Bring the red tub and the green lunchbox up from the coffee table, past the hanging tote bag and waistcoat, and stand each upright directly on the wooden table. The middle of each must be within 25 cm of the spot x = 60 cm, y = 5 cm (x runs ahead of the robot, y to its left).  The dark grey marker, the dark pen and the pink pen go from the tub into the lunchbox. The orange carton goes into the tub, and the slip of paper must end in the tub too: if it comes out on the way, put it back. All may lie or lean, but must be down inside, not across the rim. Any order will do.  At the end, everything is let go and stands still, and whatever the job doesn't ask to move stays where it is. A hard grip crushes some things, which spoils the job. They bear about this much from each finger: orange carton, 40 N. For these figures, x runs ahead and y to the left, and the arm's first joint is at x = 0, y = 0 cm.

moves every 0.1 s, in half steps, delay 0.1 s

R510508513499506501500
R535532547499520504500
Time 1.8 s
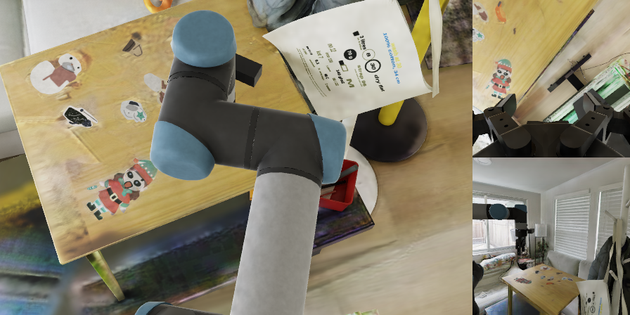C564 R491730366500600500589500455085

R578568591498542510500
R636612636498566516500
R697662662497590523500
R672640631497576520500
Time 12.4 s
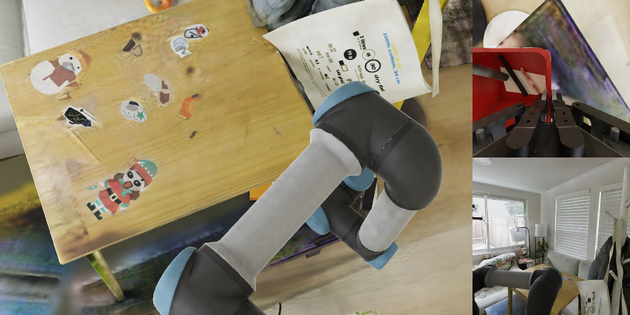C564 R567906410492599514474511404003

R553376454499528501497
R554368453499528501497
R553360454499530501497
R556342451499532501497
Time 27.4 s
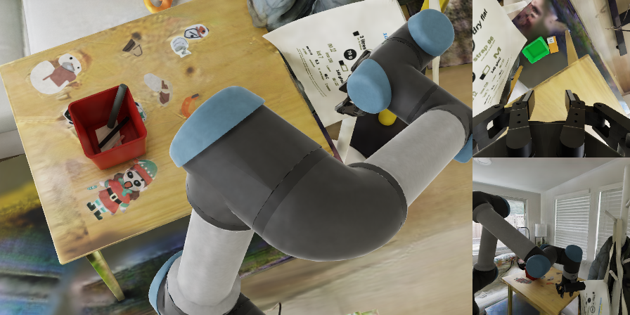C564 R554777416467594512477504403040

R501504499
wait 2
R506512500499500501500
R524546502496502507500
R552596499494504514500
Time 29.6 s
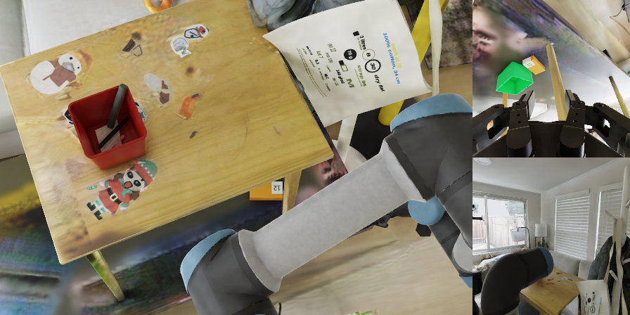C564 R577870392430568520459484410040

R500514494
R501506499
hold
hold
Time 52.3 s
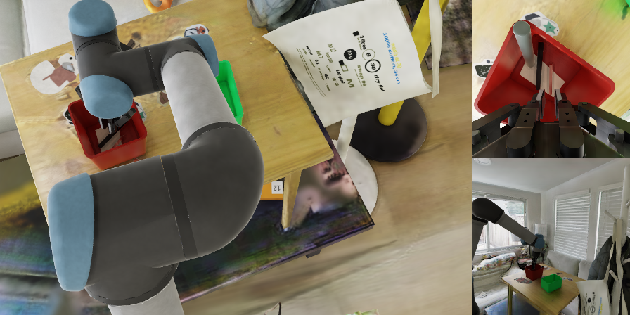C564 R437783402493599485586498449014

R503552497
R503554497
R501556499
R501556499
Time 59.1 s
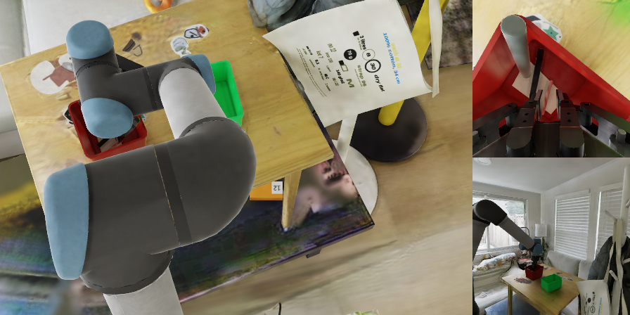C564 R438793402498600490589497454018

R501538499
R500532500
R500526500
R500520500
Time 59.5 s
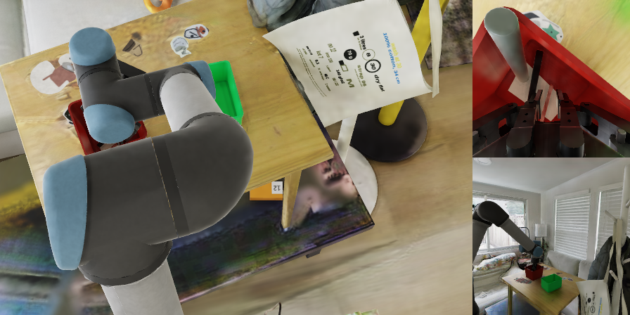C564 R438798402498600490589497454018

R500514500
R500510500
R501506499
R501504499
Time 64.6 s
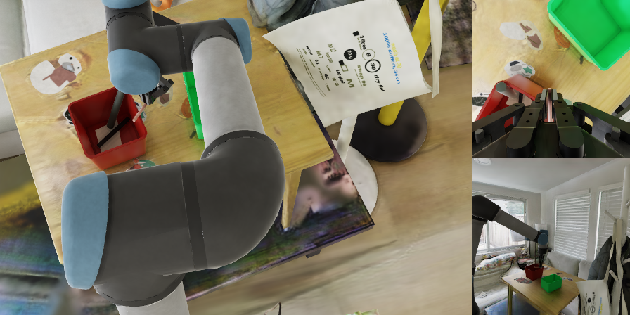C564 R464772415502600491585494447005

R702522558497516491495
R654518540497512494495
R604514524499508496495
R559510512
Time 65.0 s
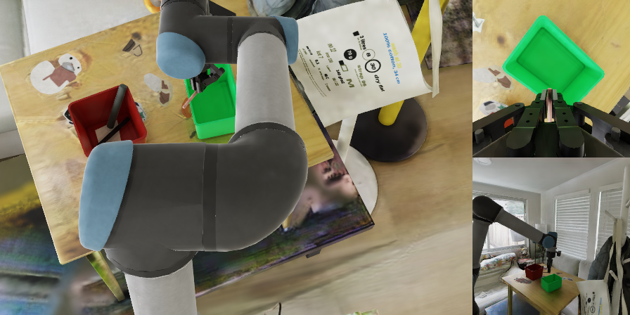C564 R485774422504599490581491443005

R531508506
R517506503
R510506502
R506506500
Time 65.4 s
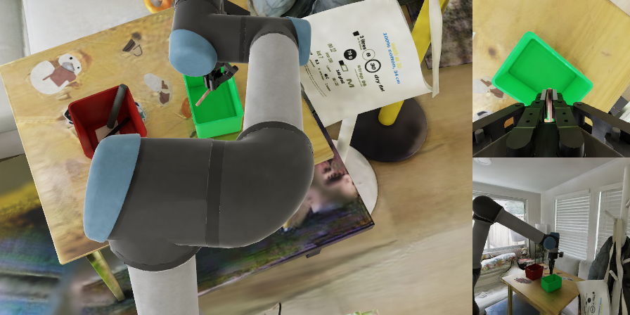C564 R489774423505599490581490442005

R503506500
hold
hold
hold
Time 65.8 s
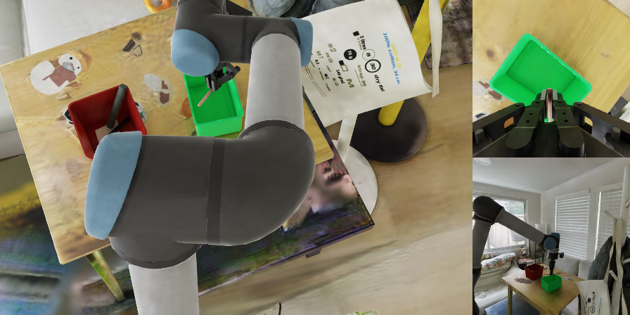C564 R489775423505599490581490442005

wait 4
R499510499
R500522497500496500495
R501534496
R503538497500494500495
R503542497
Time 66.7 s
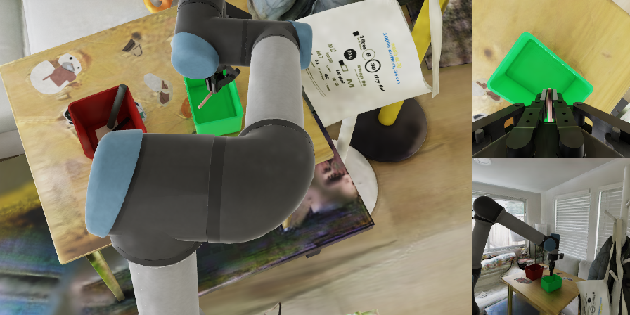C564 R489778422505599490581490443005

R501544499
R501548499
R501548499
R501550501
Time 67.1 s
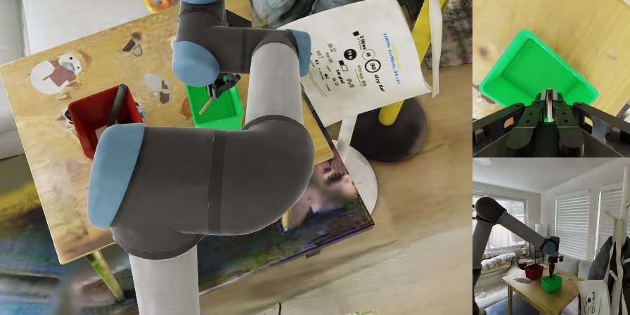C564 R489783422505599490582490444005

R501542501
R501544501
R501544501
R501546499
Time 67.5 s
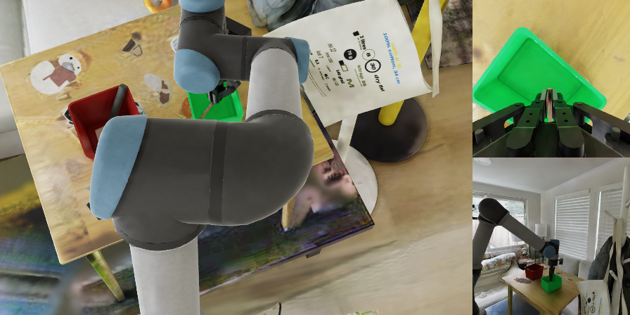C564 R489789422505599490582490444005

R501548499
R501550499
R501542501
R501536501
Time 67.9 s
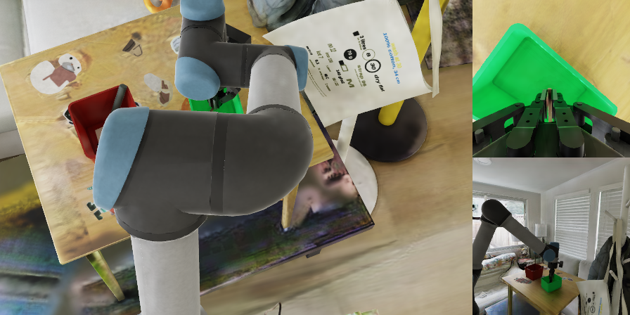C564 R489794422505599490582490444005

R501532501
R501524501
R501520499
R501512499500500500514
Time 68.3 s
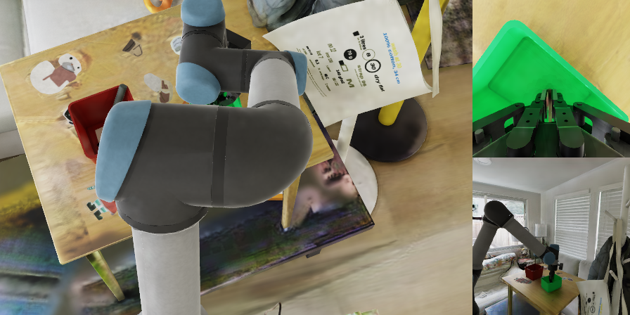C564 R489798422505599490582490444005

R501508499500500500513
R501504501500500500513
R501502501500500500513
R501502501500500500505
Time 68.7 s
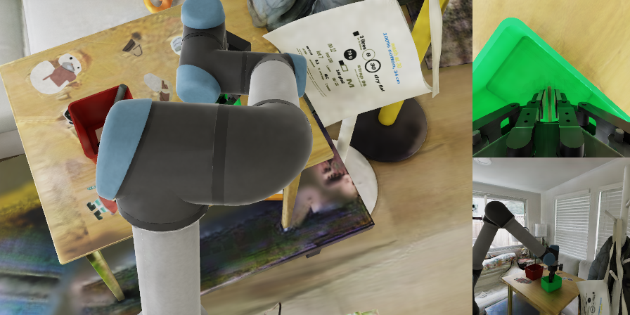C564 R489799422505599490582490444019

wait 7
R500494500
R500490500
R500482500
R500474500
R500456500
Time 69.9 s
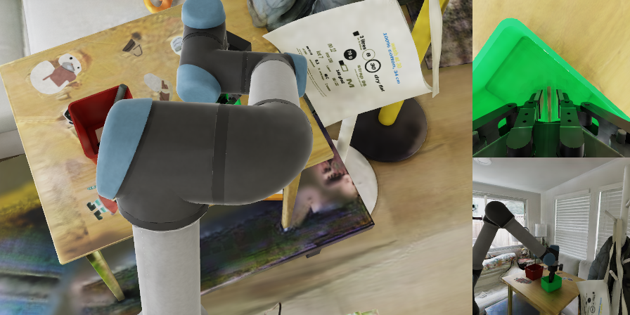C564 R489798422505599489582490444018

R500442500
R499418501500500500507
R499398501500500500507
R499390501500500500507
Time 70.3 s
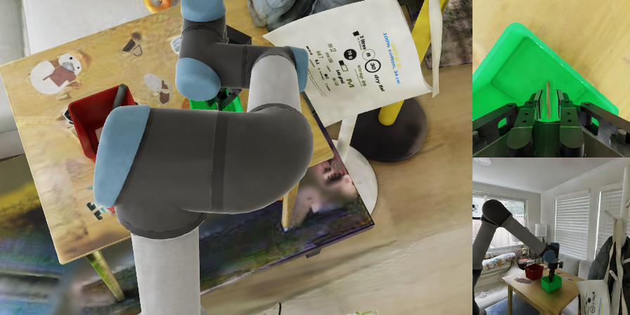C564 R489791422505599489582490444018

R500388500500500500507
R500398500
R500410500
R500428500
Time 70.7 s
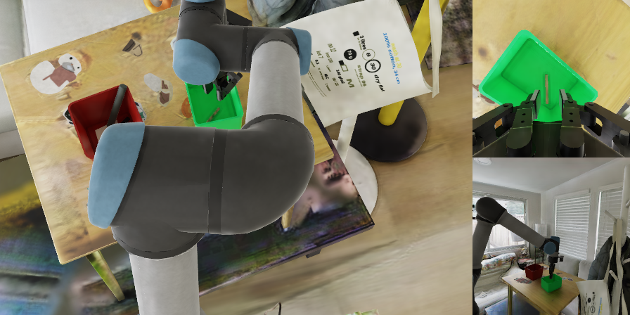C564 R490779422505599489582490444025

R500444500
R500460500
R500474500
R500482500
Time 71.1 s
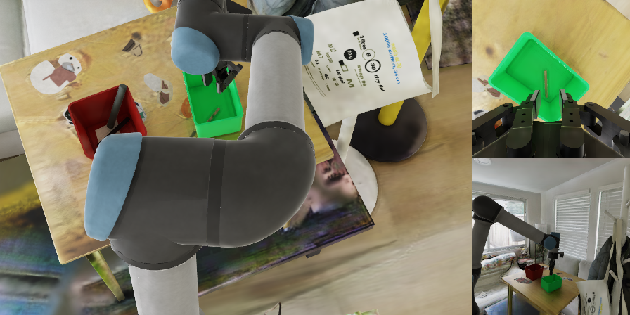C564 R490773422505599489582490444025

R500488500
R500492500
R500494500
R500496500
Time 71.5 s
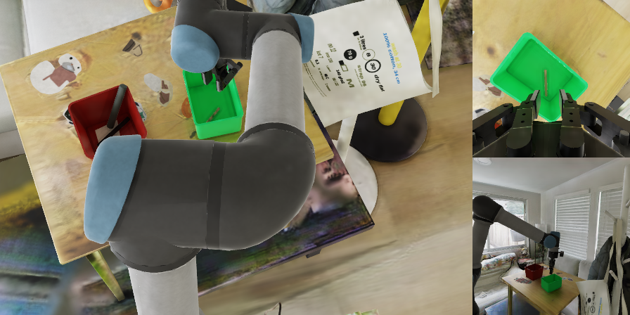C564 R490772422505599489582490444025

hold
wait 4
R486504500503498497500
R448508504511496489500
R392510504524492479500
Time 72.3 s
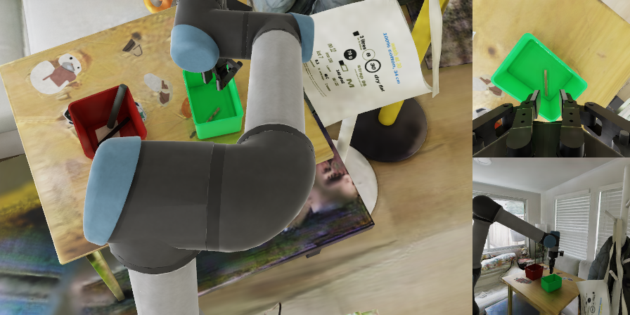C564 R489772422506599490582490444025

R326512499540490469500
R265506486557488464500
R301506482548490472500
R273496462558492477500
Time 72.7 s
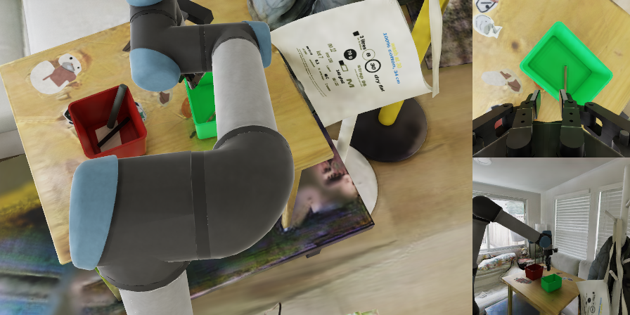C564 R468772423519598508583489446025

R257488438565492484500
R305490444552494491500
R300482427555494496500
R319480420552494502500
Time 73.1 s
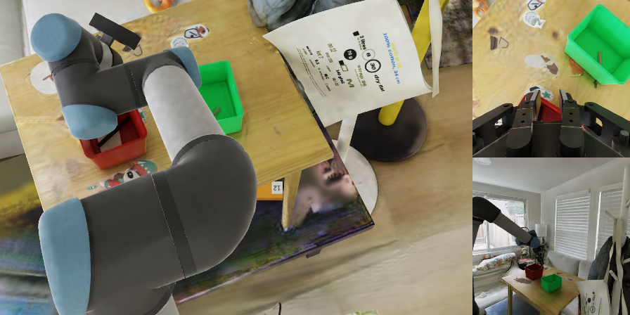C564 R443770417524592532584496446025

R348482425544496505500
R390488442532496505500
R433496460520498503500
R464502477510498502500
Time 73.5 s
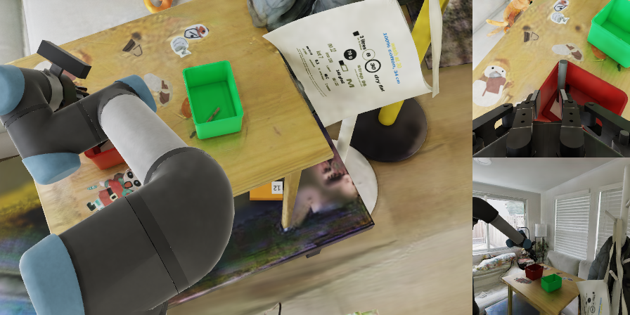C564 R426767410522585548585507448025

R483506486
R492508491
R496508493
R497508494
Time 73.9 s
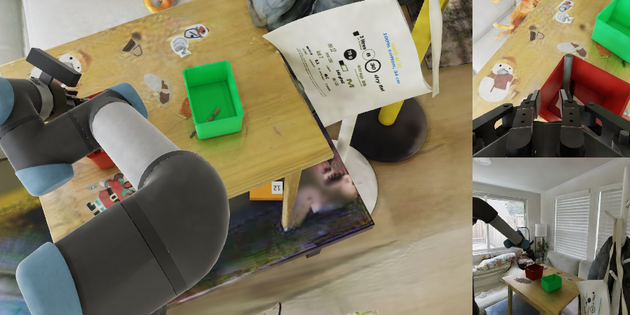C564 R424767409522584550585509449025

R499506496
R499504499
hold
hold
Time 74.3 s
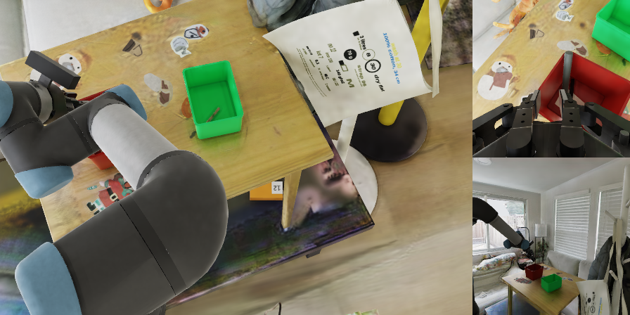C564 R424768408522584550585508449025

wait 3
R500500503503502497500
R496504507510502490500
R489510511521502479500
R477514511536504468500
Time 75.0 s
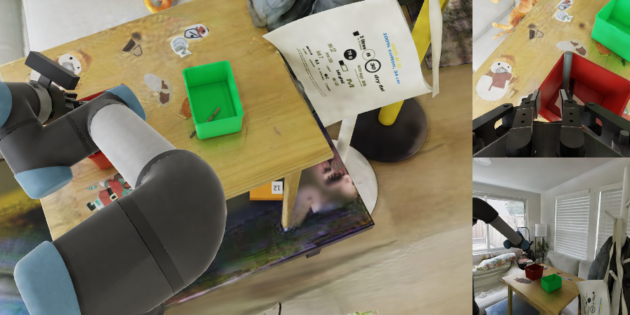C564 R424768408524582551585507448025

R466514505549504458500
R456510495559504451500
R449502480566504450500
R447496465567502454500
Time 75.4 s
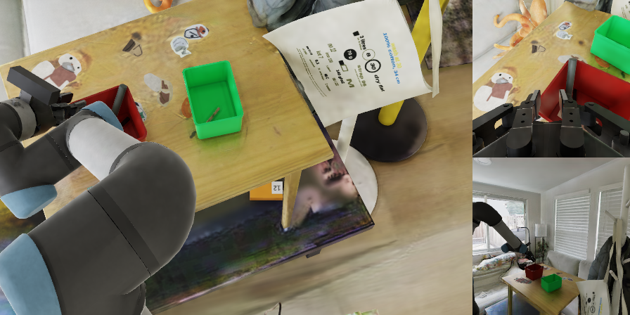C564 R420770409539565566585502448025

R450490457561502463500
R458490460548502472500
R472492469533500482500
R483494480519500490500
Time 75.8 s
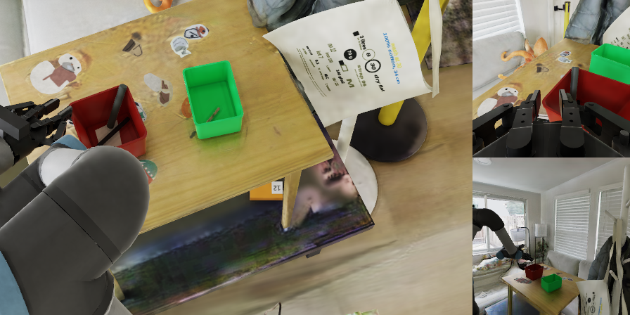C564 R414770405548541578585501447025

R492496489510500496500
R494498494
R497500497
hold
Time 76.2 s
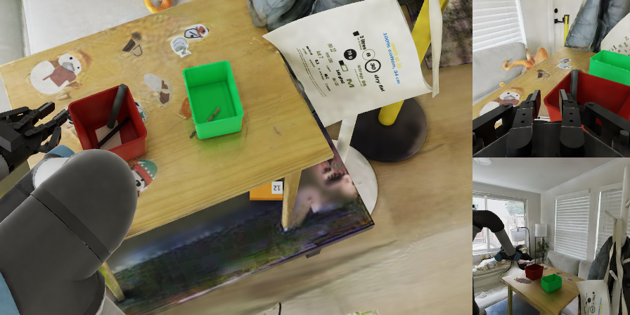C564 R413769403548537579585502447025

hold
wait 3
R504500504496500501500
R513504516486500508500
R525508526472500517500
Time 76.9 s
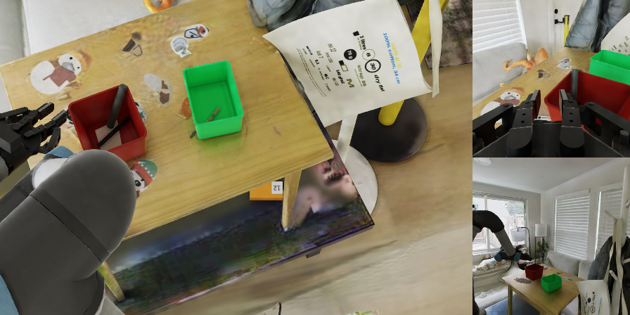C564 R413770403548537579585502448025

R539510534459500526500
R549508533446500536500
R553506526441500543500
R552500516440500547500
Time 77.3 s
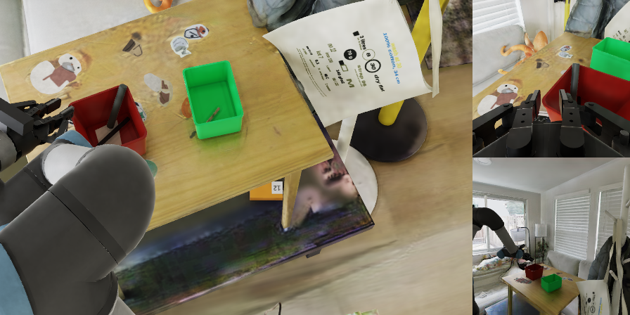C564 R417771408542556571585502447025

R545494503447500546500
R534490498460500536500
R524490496474500525500
R516492496484500515500
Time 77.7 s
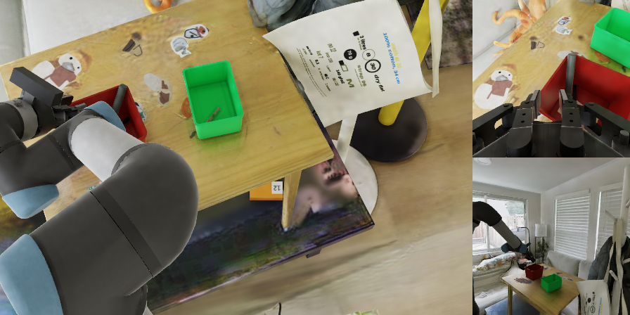C564 R422771408531576557584506447025

R511494497491500508500
R509496497
R507496499
R506498500
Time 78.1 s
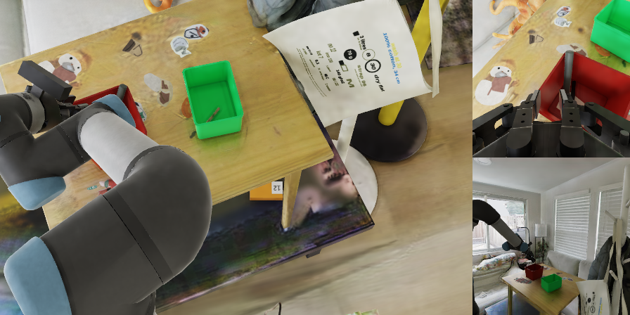C564 R423770408528579555584508446025

R503498500
hold
hold
hold
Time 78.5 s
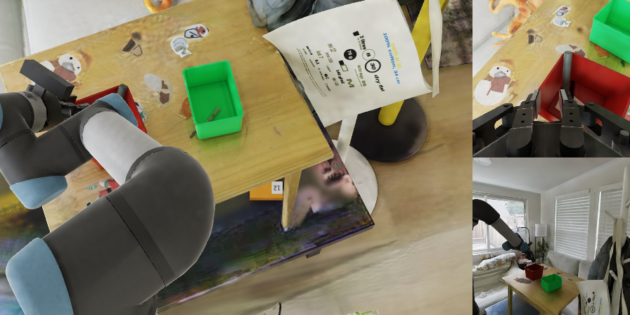C564 R423770408528579554584507446025

hold
R506510503
R511520506
R517530509
R521538510
R520536509
R521540510
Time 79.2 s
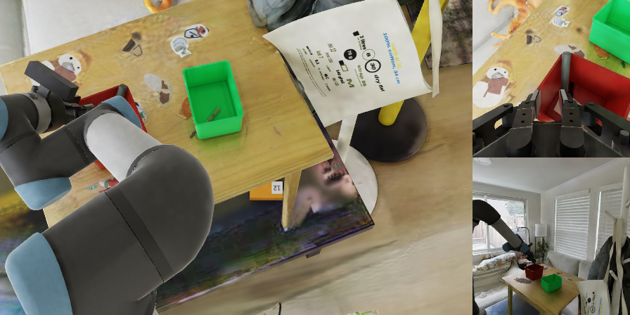C564 R425773409528579555584508446025

R521542510
R522544512
R524546510
R524546510
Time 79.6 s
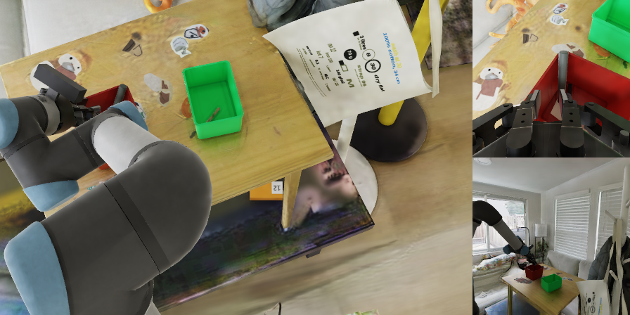C564 R428777410528579555584508446025

R521540510
R521540510
R521542510
R524544510
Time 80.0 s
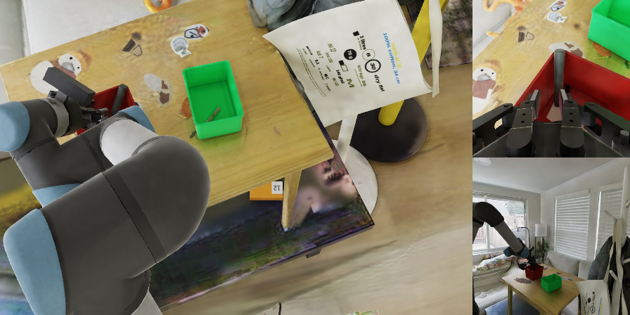C564 R430782411528579555584508446025

R524546510
R525546512
R521540510
R523540509
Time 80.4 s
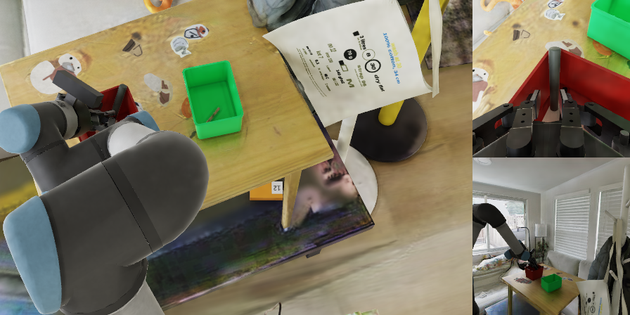C564 R433786413528579555584508446025

R523542506
R518536504
R517532503
R517530503
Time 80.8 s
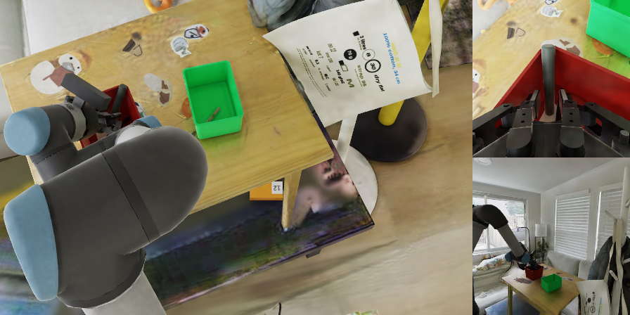C564 R436790414528579555584508446025

R513524502
R511522503
R507516501499500499475
R504512501499500499475
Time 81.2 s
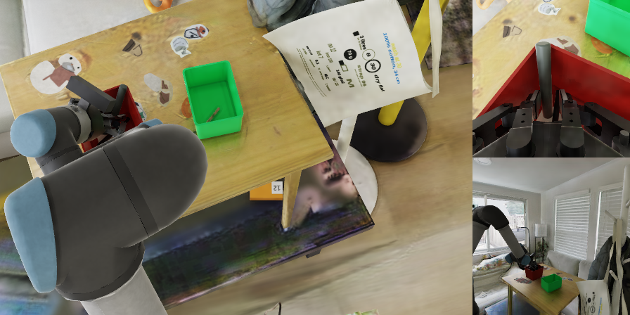C564 R437792414528579555584508446025

R503510500499500499475
R503508500
R501506499500500500485
R501506499500500500485
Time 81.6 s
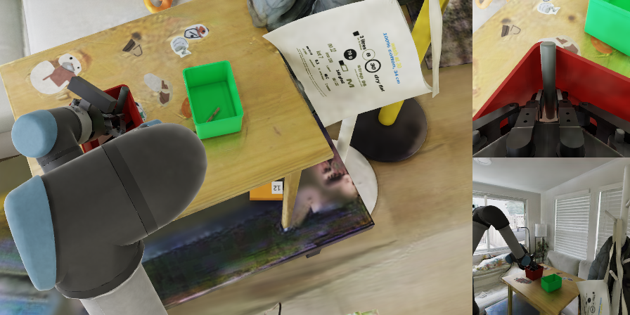C564 R437793414528579555584507446015

R501506499500500500485
R501506499
R501506499
R501506499
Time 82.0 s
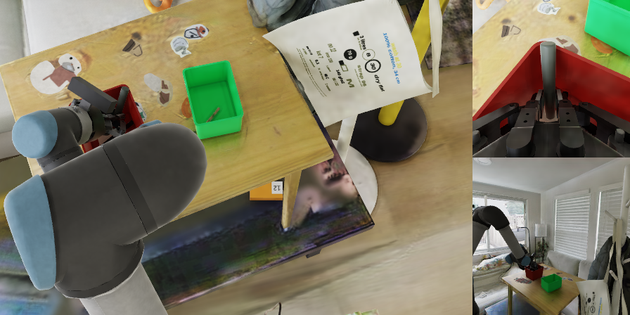C564 R437793414528579555584508446015

R501504499
R501500499
R501496499
R501486496
R503478494
R504458490
R504442487
